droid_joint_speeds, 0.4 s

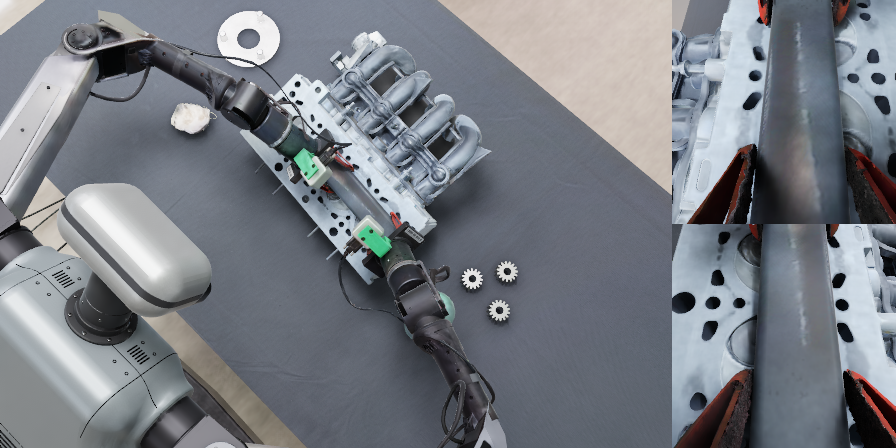R joints 24 125 -59 -31 -34 -17, 465 -148 153, 41 65 -63, 89 -12 45, 50. L joints -26 151 -76 19 33 31, 482 -17 153, 23 -76 -61, -89 9 -44, 50. Camera 153 -307 1424, 20 18 -96, 69 -73 1

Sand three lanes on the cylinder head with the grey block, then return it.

[0.01, 0.15, 0.01, -0.18, -0.09, 0.21, 0.91, 0.00, -0.15, 0.01, -0.23, -0.06, 0.26, 0.92]
